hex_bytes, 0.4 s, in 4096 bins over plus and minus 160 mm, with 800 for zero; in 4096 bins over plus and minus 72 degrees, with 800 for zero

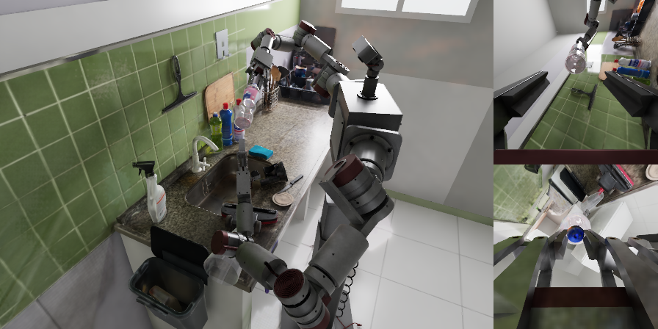R 31 432 1189, -21 35 -91, 84 54 1, 26. L -13 551 914, -3 -41 91, 7 91 41, 82. Camera 1040, 0 56 83, 100 0 0

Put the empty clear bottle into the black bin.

7E680B8077FB7FA7F8FFF7727BFA5E7B193D8BF020
